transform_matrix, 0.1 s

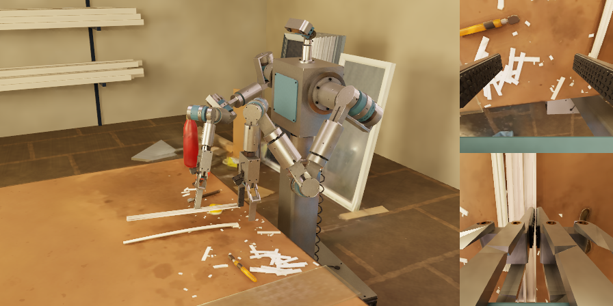R 516 130 61, 26 28 -92, -7 -95 -31, 2. L 421 393 134, 4 -3 -100, -1 -100 3, 92. Camera 947 1676 859, -32 -88 -34, -94 34 0
right matrix: 0.962 -0.072 0.264 0.516 -0.148 -0.948 0.281 0.130 0.230 -0.309 -0.923 0.061; gripper: 0.002
left matrix: 0.999 -0.012 0.036 0.421 -0.011 -0.999 -0.033 0.393 0.036 0.032 -0.999 0.134; gripper: 0.092

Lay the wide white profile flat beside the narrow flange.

right matrix: 0.962 -0.073 0.264 0.516 -0.148 -0.949 0.280 0.130 0.230 -0.308 -0.923 0.060; gripper: 0.000
